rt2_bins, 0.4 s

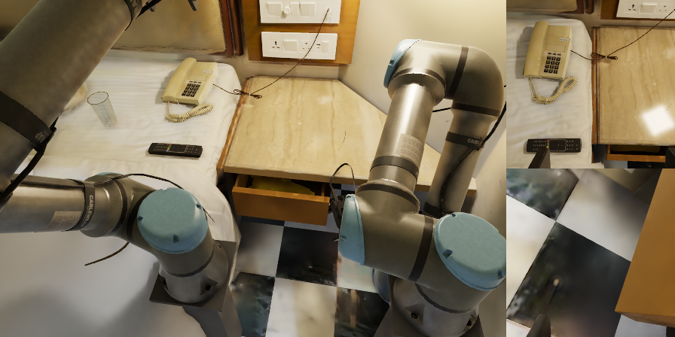R 338 -63 -4, 13 50 -86, 87 35 34, 88. L 373 312 709, 50 -1 -86, 0 -100 2, 88. Camera -328 2 1023, 65 17 -74, 17 -98 -8

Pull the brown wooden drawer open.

0 114 127 130 126 133 132 0 128 128 128 128 128 128 0
